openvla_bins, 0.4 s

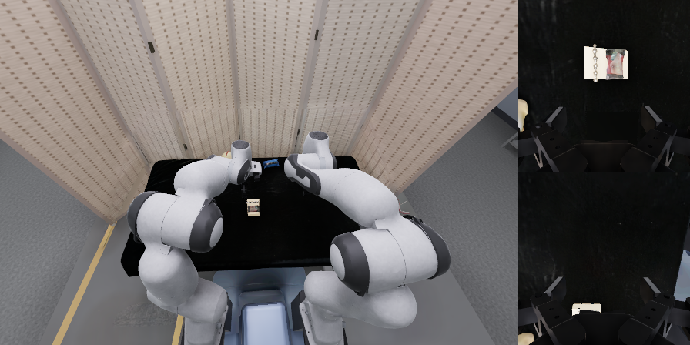R 214 71 1020, -1 63 77, 9 77 -63, 85. L -77 93 1102, -1 63 77, 9 77 -63, 85. Camera 1109, 1 -63 -78

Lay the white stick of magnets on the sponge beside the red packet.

128 128 128 128 128 128 255 128 128 128 128 128 128 255
